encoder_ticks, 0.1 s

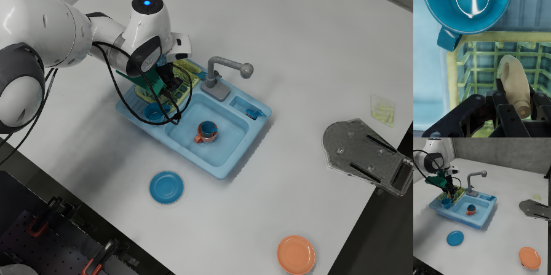R joints 13 47 -7 -99 8 145 3, 650 71 102, -1 0 -100, 1 100 0, 25. Camera 234 -368 1066, 34 23 -91, 57 -82 0
2199,2586,1963,916,2137,3697,2087,25

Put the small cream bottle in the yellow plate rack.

2195,2603,1965,935,2145,3701,2084,0
